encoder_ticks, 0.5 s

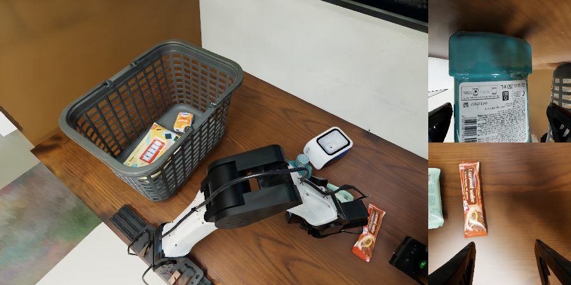R joints 12 78 52 -33 6 13, 328 -195 130, 51 -2 -86, -2 -100 1, 56. L joints -43 119 70 -34 -62 100, 375 106 73, 64 62 -46, -68 73 3, 92. Camera -38 61 727, 46 37 -80, 63 -78 0
2187,2940,2636,1669,2122,2190,56,1556,3401,2847,1657,1345,3183,92

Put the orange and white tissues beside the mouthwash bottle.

2187,2940,2636,1669,2122,2190,56,1500,3383,2909,1490,1345,3059,92
